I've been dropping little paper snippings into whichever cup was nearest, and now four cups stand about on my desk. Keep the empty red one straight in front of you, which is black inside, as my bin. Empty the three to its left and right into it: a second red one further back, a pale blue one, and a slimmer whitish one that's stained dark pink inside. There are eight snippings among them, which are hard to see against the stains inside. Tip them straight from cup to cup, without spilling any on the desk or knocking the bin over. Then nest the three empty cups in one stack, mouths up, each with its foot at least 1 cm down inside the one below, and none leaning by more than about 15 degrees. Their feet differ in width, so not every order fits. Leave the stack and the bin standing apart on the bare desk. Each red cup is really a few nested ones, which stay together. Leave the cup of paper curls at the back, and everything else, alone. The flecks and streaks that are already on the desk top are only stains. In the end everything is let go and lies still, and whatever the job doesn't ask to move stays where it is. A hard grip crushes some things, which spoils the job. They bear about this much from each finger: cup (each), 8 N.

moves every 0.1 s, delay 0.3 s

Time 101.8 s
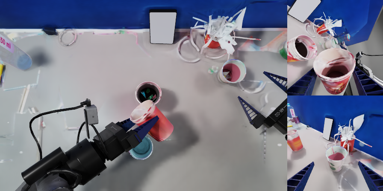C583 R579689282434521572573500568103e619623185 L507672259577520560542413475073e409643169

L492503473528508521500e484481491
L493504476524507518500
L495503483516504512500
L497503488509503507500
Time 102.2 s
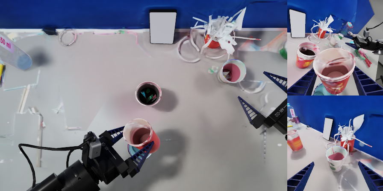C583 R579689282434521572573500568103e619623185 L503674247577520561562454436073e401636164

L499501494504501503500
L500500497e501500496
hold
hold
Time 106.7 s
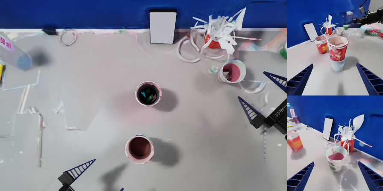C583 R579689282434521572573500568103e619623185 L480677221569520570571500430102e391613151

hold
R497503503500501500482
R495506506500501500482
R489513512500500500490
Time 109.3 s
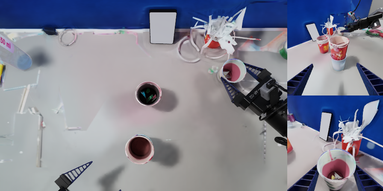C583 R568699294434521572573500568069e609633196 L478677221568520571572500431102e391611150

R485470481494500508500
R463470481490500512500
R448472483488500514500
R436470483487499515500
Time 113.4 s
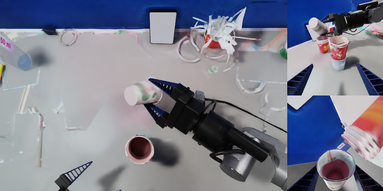C583 R504677277423521560467568435069e608630204 L478677221568520571572500431102e391611150

R493490493519495484500
R491481487525493481500
R492477483529491478500
R494472478530490478500
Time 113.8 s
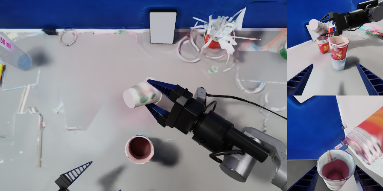C583 R503676276423521560479581444069e608631202 L478677221568520571572500431102e391611150

R495470475531489478500
R496469473531489478500
R496469472531489478500
R496473471532489478500
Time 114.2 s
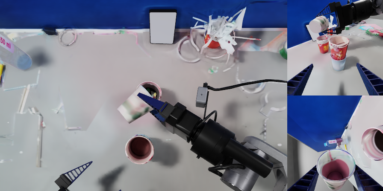C583 R500667269422522558515598484069e609634192 L478677221568520571572500431102e391611150

R496476471532489478500
R496484471531490478500
R496488471532489478500
R496496469531489479500
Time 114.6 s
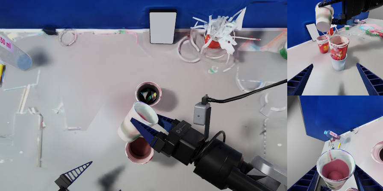C583 R499657258420521556545583534069e613631185 L478677221568520571572500431102e391611150

R495501470531489479500
R496506473527491482500
R497506476524492484500
R498505483515494490500
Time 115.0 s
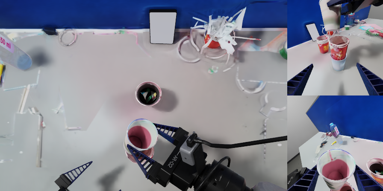C583 R498654247418521554558538572069e615629180 L478677221568520571572500431102e391611150

R498502489508496494500
R499501495505499497500
R499500497
hold
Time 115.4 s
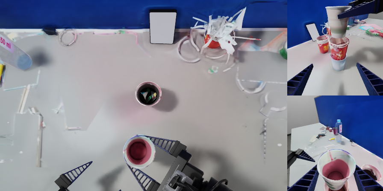C583 R497656239417521552554503584069e615628175 L478677221568520571572500431102e391611150

hold
hold
R500504501
R501508502
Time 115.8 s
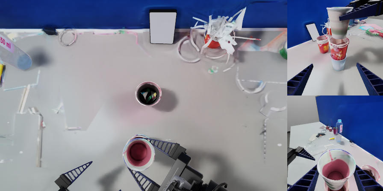C583 R497656238417521552553500585069e615629174 L478677221568520571572500431102e391611150

R502521502
R502530501
R503533501
R502530501
R501522501
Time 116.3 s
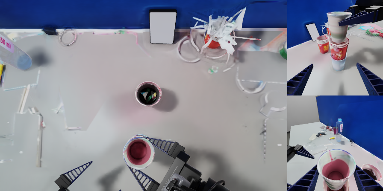C583 R497661238417520552553500585069e614630172 L478677221568520571572500431102e391611150

R501515500
R501507500
R501503501
hold
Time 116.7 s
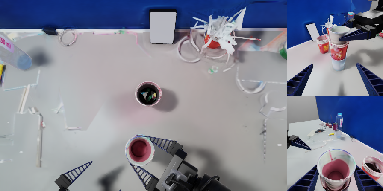C583 R498671238417521552553500585069e611633169 L478677221568520571572500431102e391611150

hold
hold
R500500501500500500534
R500499500500500500534
R503498498500500500522
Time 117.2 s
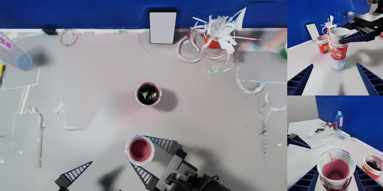C583 R498673238417521552553500585069e610634169 L478677221568520571572500431102e391611150

R507497496
R516494490
R523491485
R532490478499502500500
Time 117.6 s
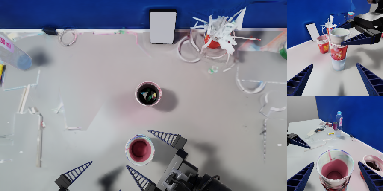C583 R499672238417521552553500585103e611632167 L478677221568520571572500431102e391611150

R539489474499505500500
R539492475499508500500
R536494477500509500500
R526496484500507500500
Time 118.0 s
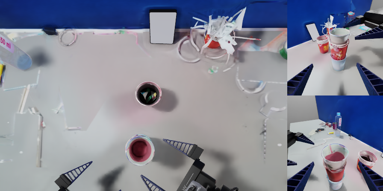C583 R510669232418521554555500584103e615623157 L478677221568520571572500431102e391611150

R518498490499505499500
R508497496
R501498498
R499498500
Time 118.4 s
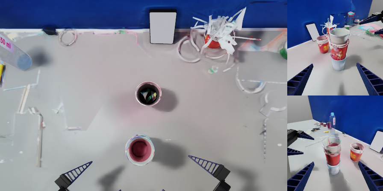C583 R522667224424521562563500578103e612610140 L478677221568520571572500431102e391611150

hold
hold
hold
hold
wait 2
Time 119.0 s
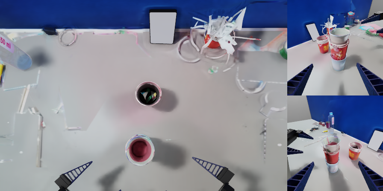C583 R524666223425522563564500577103e612608138 L478677221568520571572500431102e391611150

hold
hold
hold
hold
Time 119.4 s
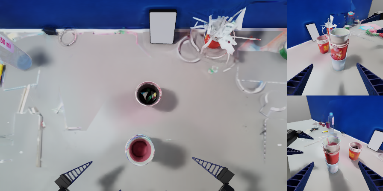C583 R523666223425522563564500577103e611608137 L478677221568520571572500431102e391611150

hold
hold
hold
hold
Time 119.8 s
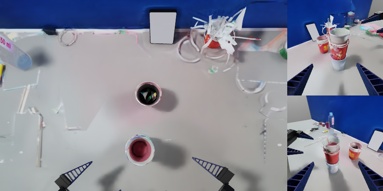C583 R523666223425522563564500577103e611608137 L478677221568520571572500431102e391611150

hold
hold
hold
hold
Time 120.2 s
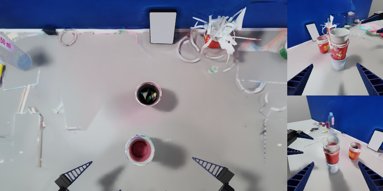C583 R523666223425522563564500577103e611608137 L478677221568520571572500431102e391611150

done
